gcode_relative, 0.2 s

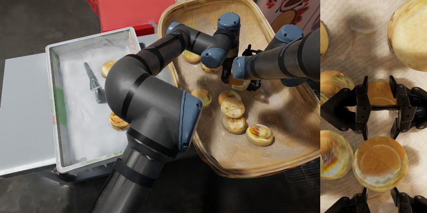R 605 -415 42, 2 6 -100, 93 -36 0, 48. L 642 -319 42, -9 -22 -97, 93 -36 0, 45. Camera 72 -11 894, 45 0 -89, -2 -100 -1

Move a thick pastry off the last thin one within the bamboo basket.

T1 G91 G1 X0.8 Y-0.2 Z-2.4 A0.0 B0.0 C0.0 S48.2
T2 G91 G1 X0.0 Y-0.2 Z-2.2 A0.0 B0.0 C0.0 S44.6
